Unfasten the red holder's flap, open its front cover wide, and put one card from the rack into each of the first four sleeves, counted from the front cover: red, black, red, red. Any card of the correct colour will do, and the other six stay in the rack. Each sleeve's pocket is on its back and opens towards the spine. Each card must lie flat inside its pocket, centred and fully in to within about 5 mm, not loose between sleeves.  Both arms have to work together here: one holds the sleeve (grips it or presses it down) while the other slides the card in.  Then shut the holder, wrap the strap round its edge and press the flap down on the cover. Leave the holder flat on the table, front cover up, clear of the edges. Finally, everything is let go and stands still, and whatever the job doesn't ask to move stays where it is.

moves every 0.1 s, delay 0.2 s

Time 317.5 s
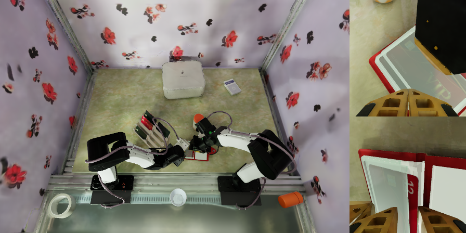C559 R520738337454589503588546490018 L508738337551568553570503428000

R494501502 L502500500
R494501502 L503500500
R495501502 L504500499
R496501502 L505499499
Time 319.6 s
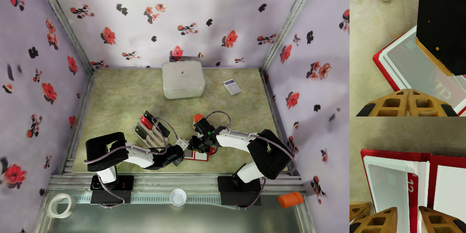C559 R519737337454589505588546490018 L506738337550569552570503429000

R540483480497497511500 L509470499503502492500
R542492479495495510500 L507471496503503491500
R540497479495492510500 L506471495504505490500
R528500480495492508500 L511471498505504489500
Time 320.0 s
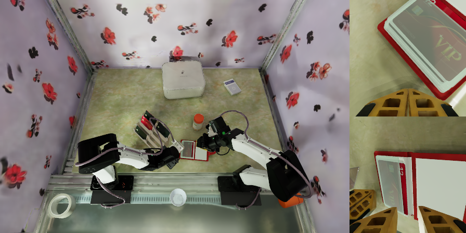C559 R531727338445582512582557488018 L498740332545577546567505426000

R522500479497490509500 L518471503506503488500
R517499479498490510500 L525470508507501487500
R520499482497493510500 L527470509507501486500
R513499482497493509500 L526470509507501486500
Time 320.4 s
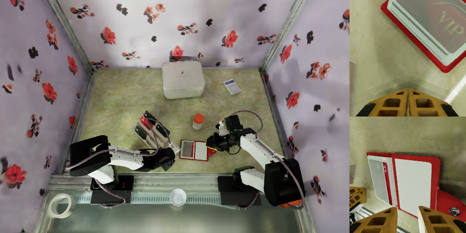C559 R540727338441580512579560489018 L494740330544578544566505425000

R503497482512475506500 L526470509507501486500
R497495484528459504500 L526471509507501486500
R495494487539447502500 L525472509507500486500
R495494489545442501500 L524474509506500487500
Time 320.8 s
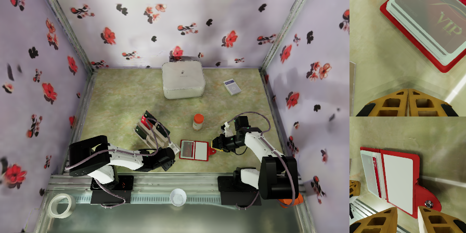C559 R546728337438578509578562500018 L494740330545578543565505424000

R496495490548440500540 L523477508506499488500
R496494491550438500540 L520480508505499490500
R496494491550437500528 L516483507504499491500
R496494491551437500509 L510489506503498494500
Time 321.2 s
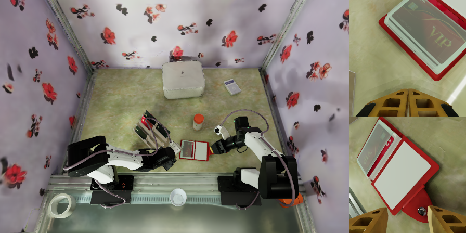C559 R546728336437577507558541570057 L498736331550574545564503423000

R498499492536454502505 L505494504502499497500
R499502493521471503500 L502497503
R500505493509485504500
R500504494505492505500
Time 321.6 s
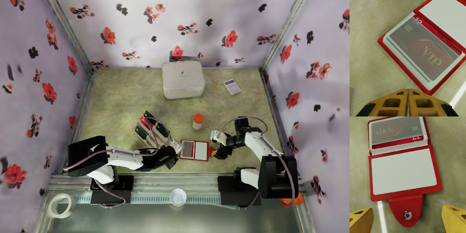C559 R546729336437578507519507598066 L500733332554570547565501424000

R500504495503496505500
R500505494501497505500
R499507493500498505500
R499506492499499506500
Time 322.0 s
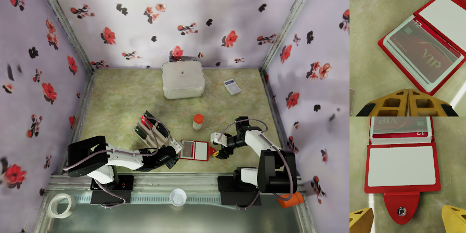C559 R548731337437578506510500599066 L501733332554570547565501424000

R498503491499499506500
R497501491499499506500
R495499490499499506500 L499502499
R495499490498500506500 L499502499
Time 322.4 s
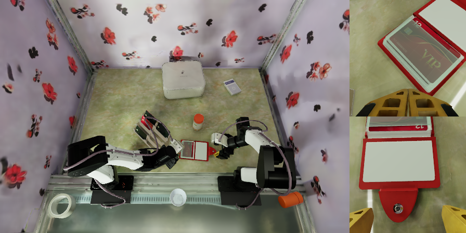C559 R549733337438578506510500600066 L501733332554570547565501424000

R495499489498500506500 L499502500
R495498489497500506500 L499501500
R496498491498500505500
R497497494499500504500 L499501499
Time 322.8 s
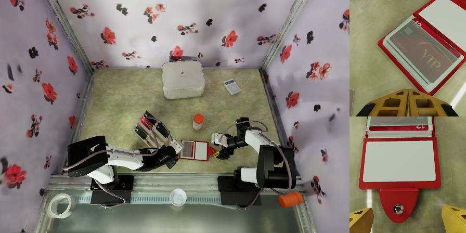C559 R549733336437577506509500600066 L501733332554570547565501424000

R498497495
R499498496
R499498497
R500499497
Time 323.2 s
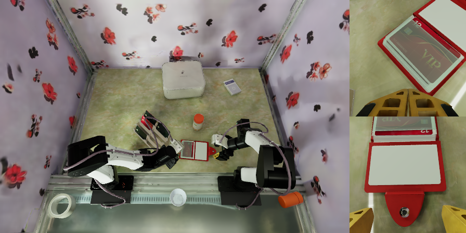C559 R548733335434575506509501600066 L501733332554570547565501424000

R500500498
hold
hold
hold
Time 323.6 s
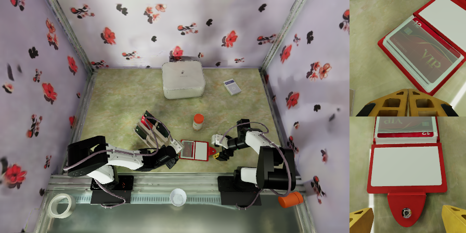C559 R548732335433574505509501600066 L501733332554570547565501424000

hold
hold
R495507501500501499500 L500500499500500500506
R489513501500502499500
R487516503
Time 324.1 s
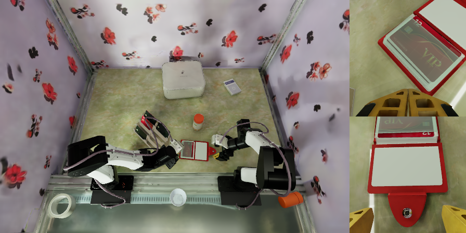C559 R547732335433574505509502600066 L500733332554570547565502424000

R488515510503503499500
R492511515504504499500
R495509515504503499500
R498506513504503499495
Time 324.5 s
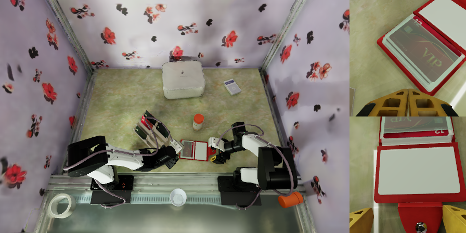C559 R544736332433574503509505599066 L500733332553570547565502424000

R499504511504502498495
R500503509503501498492
R500503508503501498492
R501503509503501498492
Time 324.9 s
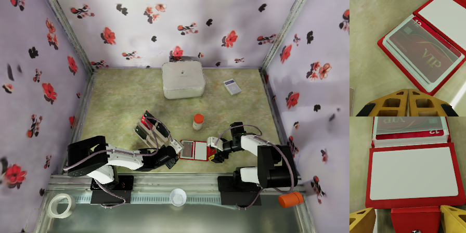C559 R543737333433574505511504599060 L500733332553570547565502424000

R501503507503500498492
R501502504501500499492
R500501503501500499492
R500500502500500500492
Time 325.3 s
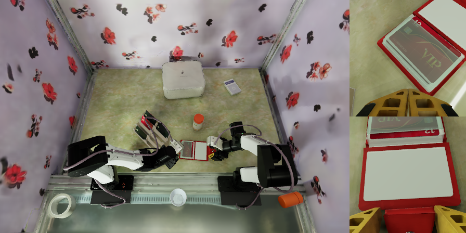C559 R543738335434574507512502599047 L500733332553570547565502424000

R500500501500500500492
R500499501500500500493
R500499501501500500495
R500499501501500500495
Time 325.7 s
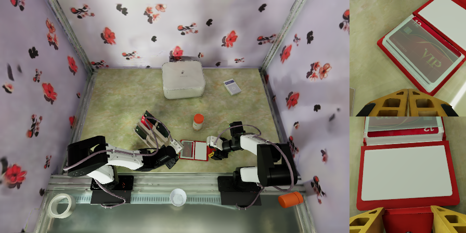C559 R543738335434575507512502599042 L500733332554570547565502424000

R500499501500500500506
hold
R500499501501500506500
R501499501502500512500
R500498500502499517500 L500505500500501499500
R499498498503499519500 L501509500500502499500
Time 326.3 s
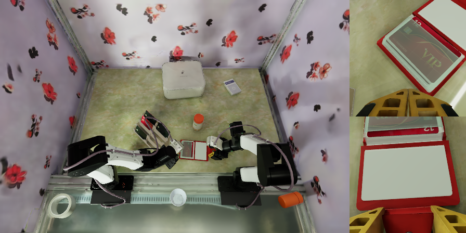C559 R543739336432573507513503599042 L500733332554570547565502424000

R496496496504497519500 L502511500501503499500
R495495496504497515500 L501512498500503500500
R495495496504497513500 L500516497500504501500
R495495496503498512500 L499518497500505501500
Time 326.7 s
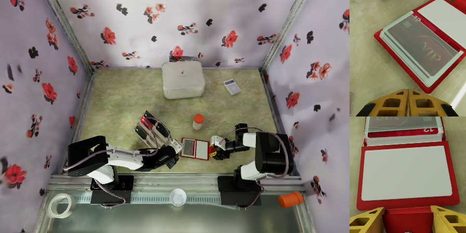C559 R544739336423563508513503599042 L501733332555568548565501424000

R496495496502499514500 L499521497500506501500
R496495495502499513500 L500520497499506501500
R496495495502499510500 L501515497499505500500
R496495495501499507500 L502511497499504500500
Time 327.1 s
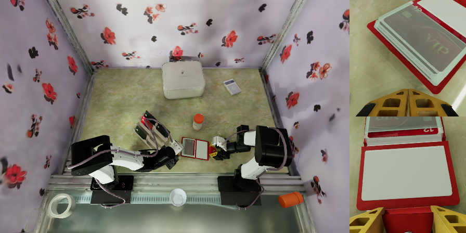C559 R544739336417556509512502599042 L501736332556568547563502422000

R497495496500499506500 L500510496499504500500
R497495496499500506500 L499511496498504501500
R497495496499500505500 L498512496498503502500
R497495497499500504500 L498512496498503502500
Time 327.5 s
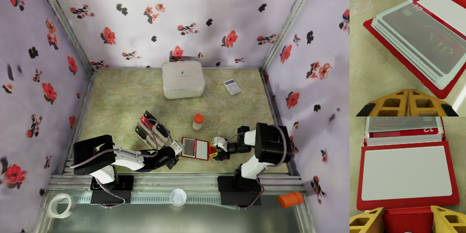C559 R544739336416554509511500599042 L502735332557567547563502422000

R497496497499500504500 L498511496498503502500
R498497496498500503500 L498507497
R498498496498501502500 L500502499
R499499496
